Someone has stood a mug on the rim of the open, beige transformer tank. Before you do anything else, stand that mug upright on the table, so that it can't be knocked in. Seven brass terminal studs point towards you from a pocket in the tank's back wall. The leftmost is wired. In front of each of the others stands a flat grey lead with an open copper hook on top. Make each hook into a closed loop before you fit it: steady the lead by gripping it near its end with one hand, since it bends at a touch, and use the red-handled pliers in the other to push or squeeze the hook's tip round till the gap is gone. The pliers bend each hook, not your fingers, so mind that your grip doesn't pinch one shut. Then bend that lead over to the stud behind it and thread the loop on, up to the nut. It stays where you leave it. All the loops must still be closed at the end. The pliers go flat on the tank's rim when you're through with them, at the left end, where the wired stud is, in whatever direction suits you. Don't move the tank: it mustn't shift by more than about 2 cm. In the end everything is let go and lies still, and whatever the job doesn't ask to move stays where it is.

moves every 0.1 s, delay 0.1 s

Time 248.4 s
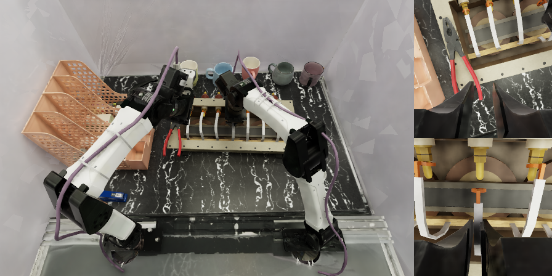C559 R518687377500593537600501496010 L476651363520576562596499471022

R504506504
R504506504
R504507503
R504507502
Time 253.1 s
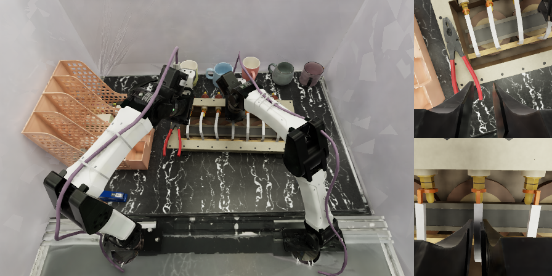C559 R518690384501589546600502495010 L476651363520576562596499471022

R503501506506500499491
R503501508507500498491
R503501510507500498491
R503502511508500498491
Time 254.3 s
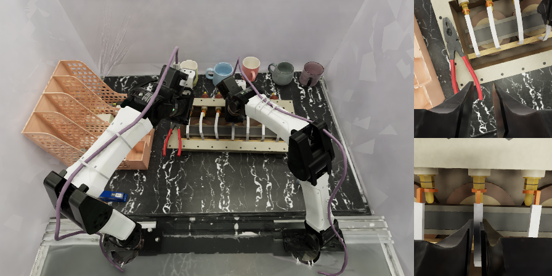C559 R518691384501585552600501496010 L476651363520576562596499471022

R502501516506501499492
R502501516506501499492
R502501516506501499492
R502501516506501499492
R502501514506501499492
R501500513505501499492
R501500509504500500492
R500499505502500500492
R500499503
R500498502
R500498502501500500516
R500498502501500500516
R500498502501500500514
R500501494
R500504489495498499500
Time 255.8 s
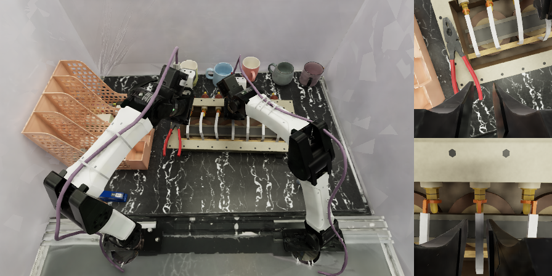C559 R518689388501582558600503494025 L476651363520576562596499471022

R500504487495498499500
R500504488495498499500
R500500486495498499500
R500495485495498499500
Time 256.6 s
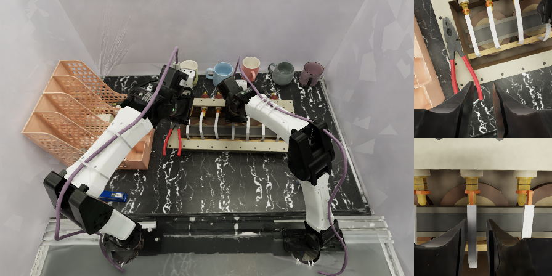C559 R520689382504586552600498495025 L476651363520576562596499471022

R511423474510501502500
R520417475514502502500
R531423474518502501500
R538437471519502500500
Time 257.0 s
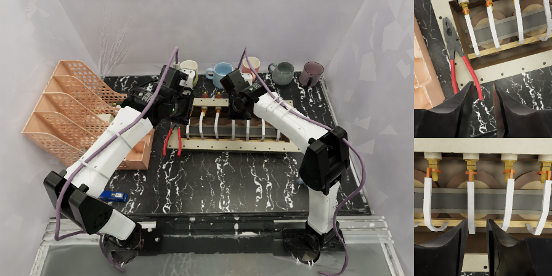C559 R524670376502580559600501495025 L476651363520576562596499471022

R532456475517501499500
R522465486516500499500
R509474499513500501500
R502482504509500501500
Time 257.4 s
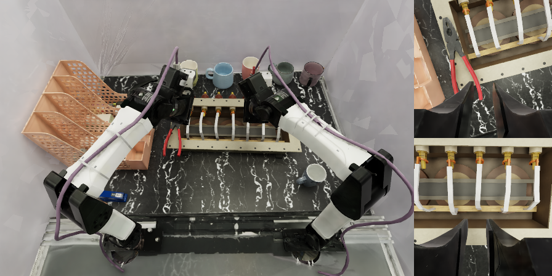C559 R533661367505573568600499494025 L476651363520576562596499471022

R498487505507500501500
R498488504506500502500
R497488504506500502500
R497488503505500502500
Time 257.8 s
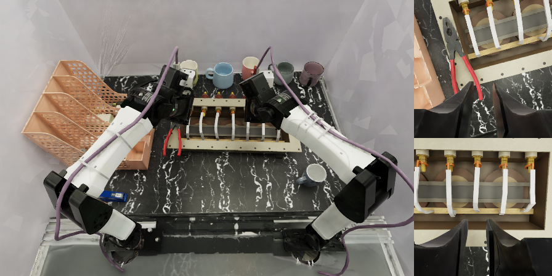C559 R533661368505572569600498495025 L476651363520576562596499471022

R498488502505500502500
R498489501504500502500
R498491500503500502500
R498496500
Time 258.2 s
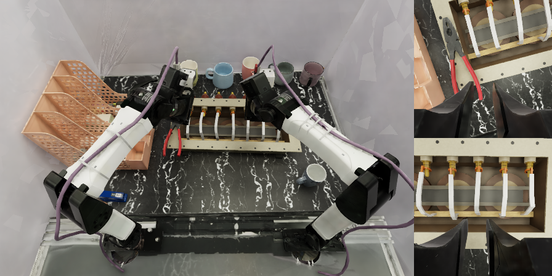C559 R533658369504569572600500494025 L476651363520576562596499471022

hold
R499503500
R500503500
R500503500
R500503500
R500503500
R500503500
R500503500
R500503500
R499503500
R499503500
R500503500
R500503500
R500502500
R500502500
R500502500
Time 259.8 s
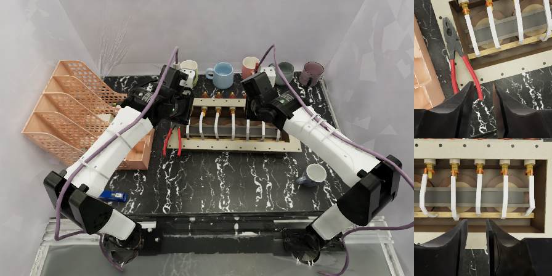C559 R533658369504569572600500494025 L476651363520576562596499471022

hold
hold
hold
hold
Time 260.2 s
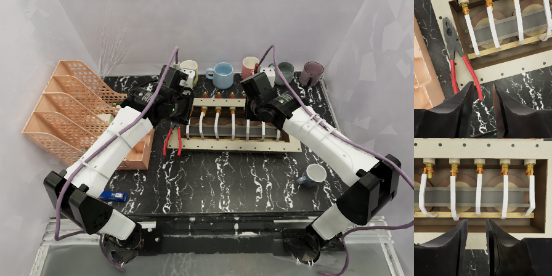C559 R533658369504569572600500494025 L476651363520576562596499471022

hold
hold
hold
hold
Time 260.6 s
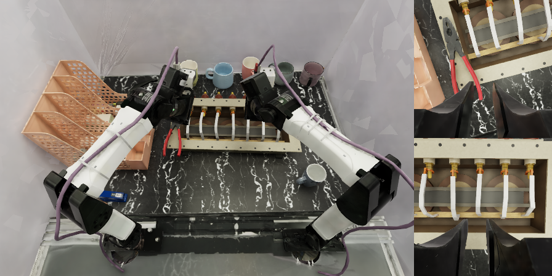C559 R533658369504569572600500494025 L476651363520576562596499471022

hold
hold
hold
hold
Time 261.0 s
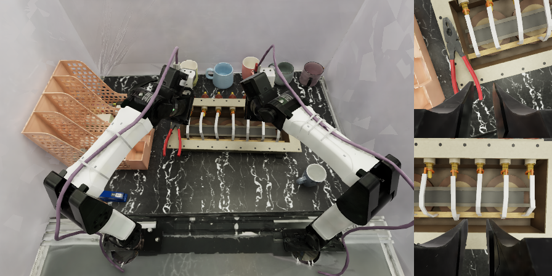C559 R533658369504569572600501495025 L476651363520576562596499471022

hold
hold
hold
hold
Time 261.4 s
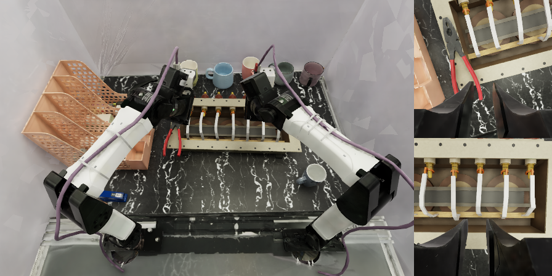C559 R533658369504569572600501495025 L476651363520576562596499471022

done
